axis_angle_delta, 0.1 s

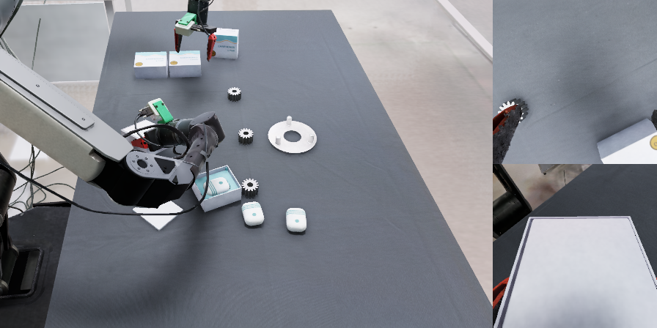R 262 -54 60, -65 56 -52, 72 67 -19, 83. L 397 209 150, -17 -29 -94, -85 52 0, 99. Camera 369 -921 820, 12 70 -71, 99 -14 4

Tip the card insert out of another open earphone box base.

right position: 0.1 -0.4 2.0; rotation: -0.91 0.09 -0.41 22.7; gripper: 7.6
left position: 0.0 0.0 0.0; gripper: 10.0
